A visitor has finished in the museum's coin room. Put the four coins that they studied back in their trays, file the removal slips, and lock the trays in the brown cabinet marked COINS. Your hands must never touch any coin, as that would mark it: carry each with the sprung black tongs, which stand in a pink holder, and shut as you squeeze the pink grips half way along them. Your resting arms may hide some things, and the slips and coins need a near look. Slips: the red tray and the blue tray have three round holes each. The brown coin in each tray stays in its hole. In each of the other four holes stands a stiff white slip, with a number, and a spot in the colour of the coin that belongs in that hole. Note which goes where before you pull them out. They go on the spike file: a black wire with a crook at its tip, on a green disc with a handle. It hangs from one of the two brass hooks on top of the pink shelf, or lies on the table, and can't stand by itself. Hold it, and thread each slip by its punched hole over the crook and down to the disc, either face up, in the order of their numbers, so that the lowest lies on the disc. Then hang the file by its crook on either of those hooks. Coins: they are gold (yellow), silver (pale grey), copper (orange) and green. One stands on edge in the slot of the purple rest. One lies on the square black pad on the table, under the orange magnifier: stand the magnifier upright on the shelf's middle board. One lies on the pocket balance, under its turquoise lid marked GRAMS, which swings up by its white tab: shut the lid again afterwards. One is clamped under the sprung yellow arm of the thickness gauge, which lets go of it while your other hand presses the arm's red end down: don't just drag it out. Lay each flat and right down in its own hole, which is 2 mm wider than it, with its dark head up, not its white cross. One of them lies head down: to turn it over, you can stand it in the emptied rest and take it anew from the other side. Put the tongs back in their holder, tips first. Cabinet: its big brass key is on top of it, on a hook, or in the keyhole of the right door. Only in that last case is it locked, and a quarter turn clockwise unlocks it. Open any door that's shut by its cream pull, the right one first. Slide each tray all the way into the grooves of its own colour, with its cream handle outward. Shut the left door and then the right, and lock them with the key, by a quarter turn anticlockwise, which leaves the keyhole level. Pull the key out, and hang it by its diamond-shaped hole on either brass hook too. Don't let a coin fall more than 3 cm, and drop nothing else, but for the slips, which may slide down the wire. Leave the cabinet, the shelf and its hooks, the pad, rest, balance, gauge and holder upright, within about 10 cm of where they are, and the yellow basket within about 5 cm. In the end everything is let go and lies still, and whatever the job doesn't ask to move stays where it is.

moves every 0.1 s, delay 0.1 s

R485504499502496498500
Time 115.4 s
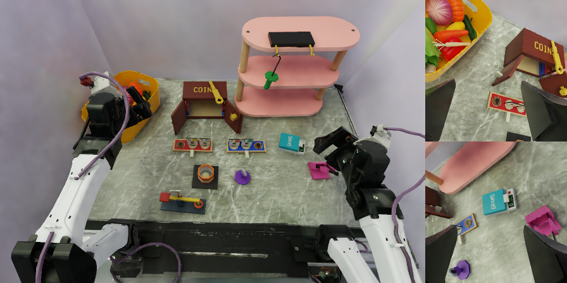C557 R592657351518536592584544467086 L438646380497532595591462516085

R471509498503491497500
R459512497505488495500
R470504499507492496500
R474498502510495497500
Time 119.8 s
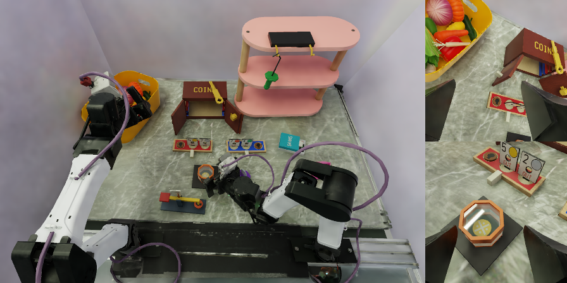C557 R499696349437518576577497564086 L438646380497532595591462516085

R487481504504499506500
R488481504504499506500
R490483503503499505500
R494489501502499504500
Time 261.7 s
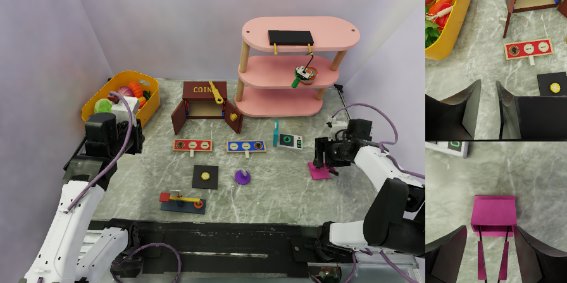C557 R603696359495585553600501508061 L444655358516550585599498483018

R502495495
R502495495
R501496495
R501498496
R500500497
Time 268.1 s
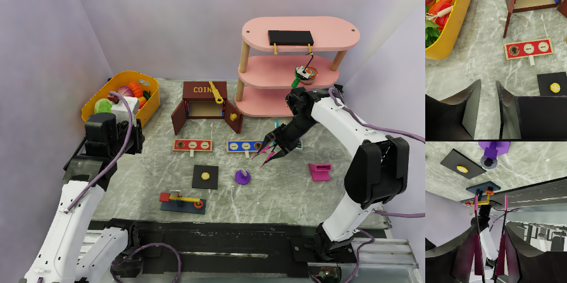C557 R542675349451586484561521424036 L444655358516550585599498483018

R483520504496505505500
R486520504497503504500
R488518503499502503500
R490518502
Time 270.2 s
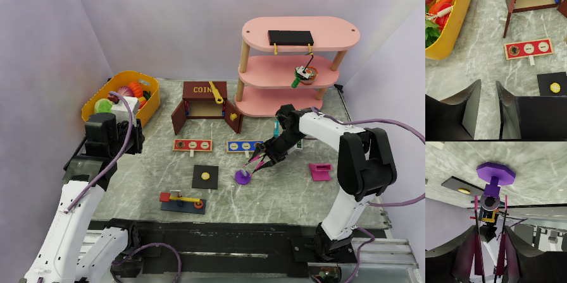C557 R538692349447583483558520421036 L444655358516550585599498483018

R499497502
R499496502
R500496502
R500497502
R500497502
R500497501
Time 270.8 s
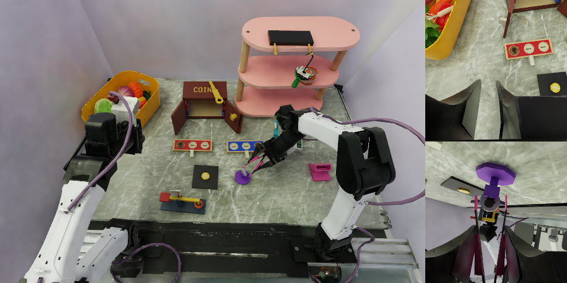C557 R537692350447583483557520421036 L444655358516550585599498483018

R500498500
hold
hold
hold
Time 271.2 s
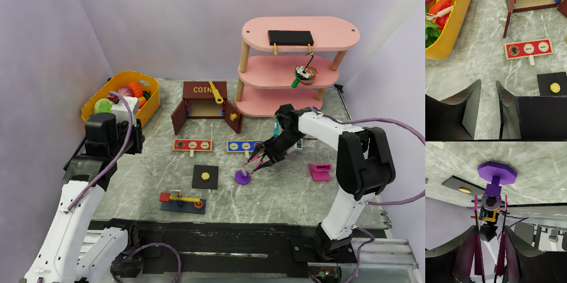C557 R537692350447583483557520421036 L444655358516550585599498483018

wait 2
R498500499
R496501498
R495502497500500501500
R494502496
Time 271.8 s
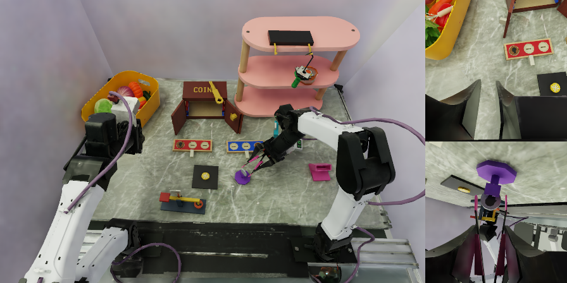C557 R537692349447583482558520421036 L444655358516550585599498483018

R495502497
R495503497
R497503498
R499503498
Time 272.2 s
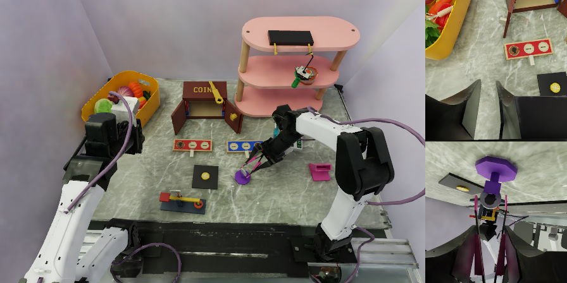C557 R535691348447583481558519421036 L444655358516550585599498483018

R500503498
R500503498
R500503498
R500502498
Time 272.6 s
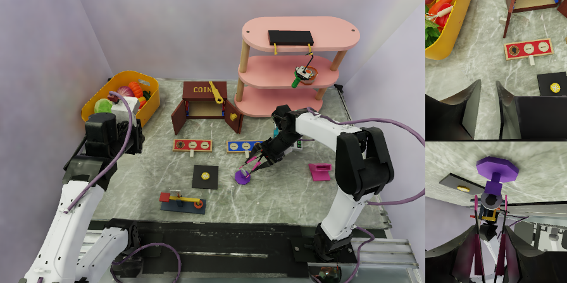C557 R535692348447583482558519421036 L444655358516550585599498483018

hold
hold
R500497500
R500498500
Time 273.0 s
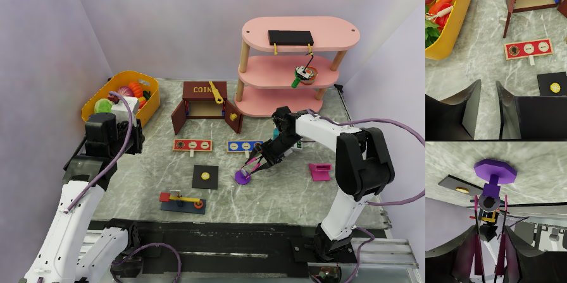C557 R535693348447583482557520420036 L444655358516550585599498483018

hold
hold
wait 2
R500501499499500500492
R500501500499500500493
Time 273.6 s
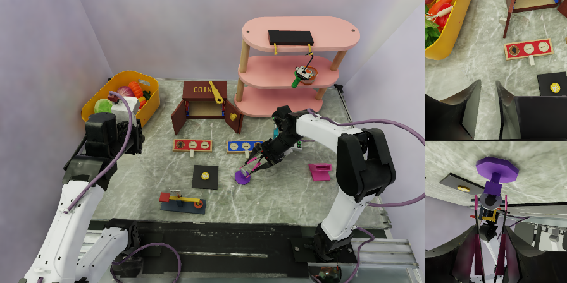C557 R535692348446583483557521421034 L444655358516550585599498483018

R500501500499500500494
hold
hold
hold
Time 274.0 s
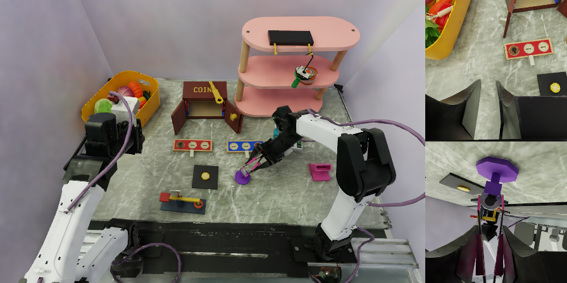C557 R535692348446582483557521420030 L444655358516550585599498483018

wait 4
R500494500
R500488500
R495474503505498497500
R490461507510496495500
R484461511517494491500
R483467512522492487500
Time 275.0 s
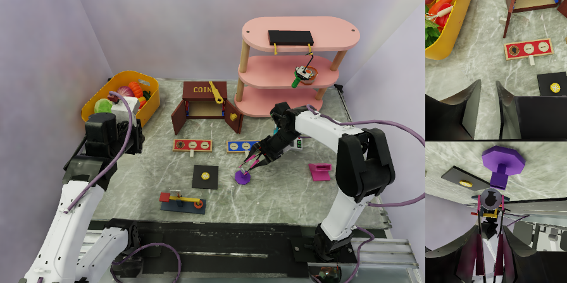C557 R531685350448584485561524424030 L444655358516550585599498483018

R485480511523493484500
R486489514524493483500
R487494518526494483500
R487495522528494483500
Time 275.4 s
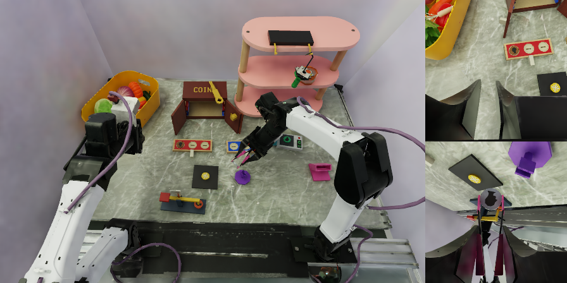C557 R524682351460592496572528437030 L444655358516550585599498483018

R485496526529494484500
R483497530531494485500
R482499533531494485500
R482502534531494485500
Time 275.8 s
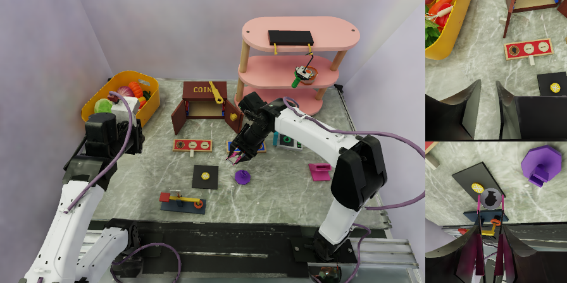C557 R518681353473595512581530450030 L444655358516550585599498483018

R481504535532493484500
R481503536532492485500
R480500537533492485500
R479498538534492486500
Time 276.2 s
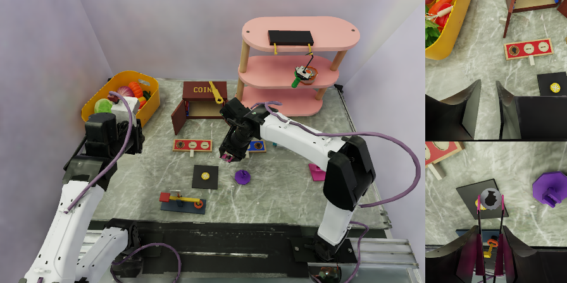C557 R513685356483595527589527463030 L444655358516550585599498483018

R479498539535492486500
R478497539535492486500
R477497539535493486500
R477498539535493486500
